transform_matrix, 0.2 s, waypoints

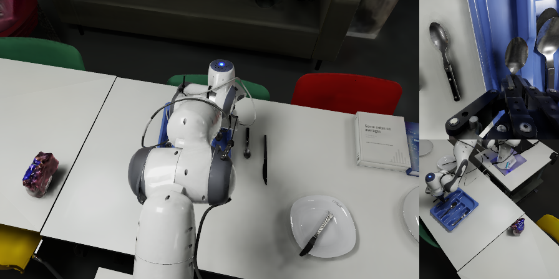R 736 22 69, 2 -2 -100, -1 100 -2, 8. Camera 12 -95 1110, 53 12 -84, 22 -98 0
matrix: -1.000 -0.008 0.021 0.736 -0.009 1.000 -0.019 0.022 -0.021 -0.019 -1.000 0.069; gripper: 0.008

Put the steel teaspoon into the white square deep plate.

matrix: -1.000 -0.010 0.000 0.723 -0.010 1.000 -0.024 0.020 0.001 -0.024 -1.000 0.082; gripper: 0.000
